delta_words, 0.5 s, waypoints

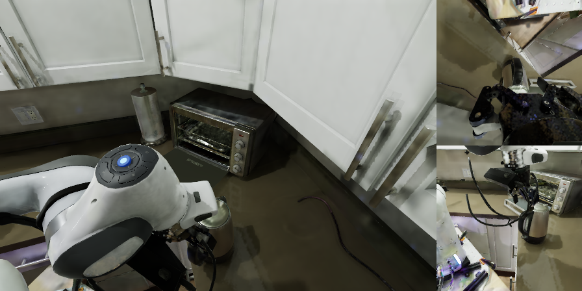R -68 496 262, 12 96 23, -88 0 48, 88. Camera 726, 0 61 79, 100 0 0

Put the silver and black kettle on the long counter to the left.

R right 2 down 6 away 3 tipaway 0 close 32
